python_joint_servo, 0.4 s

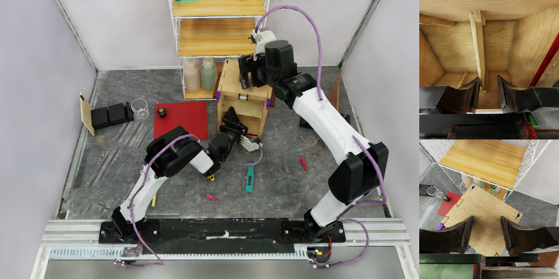R joints 24 94 92 -26 3 0, 440 -102 289, 82 35 -45, 39 -92 1, 69. L joints -50 134 59 74 -22 91, 424 -53 85, 88 -47 0, 0 1 -100, 39. Camera -189 12 955, 50 2 -87, 0 -100 -3
right.servo_j([0.422, 1.646, 1.603, -0.445, 0.050, -0.003])
right.gripper.move(0.069)
left.servo_j([-0.879, 2.343, 1.037, 1.291, -0.383, 1.590])
left.gripper.move(0.039)

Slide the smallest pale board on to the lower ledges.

right.servo_j([0.419, 1.658, 1.608, -0.484, 0.039, -0.005])
right.gripper.move(0.070)
left.servo_j([-0.908, 2.267, 0.966, 1.281, -0.421, 1.581])
left.gripper.move(0.040)
